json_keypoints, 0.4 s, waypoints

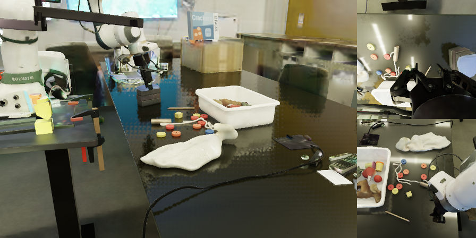R 492 227 137, 22 -3 -98, 0 100 -3, 62. Camera 195 -1127 463, 30 90 -33, 95 -31 0
{"arm": {"points": [465.8, 230.2, 254.0, 492.2, 185.7, 138.2, 491.9, 267.8, 135.7]}}

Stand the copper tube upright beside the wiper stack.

{"arm": {"points": [408.9, 122.2, 227.9, 437.2, 78.4, 113.9, 458.2, 147.7, 115.5]}}
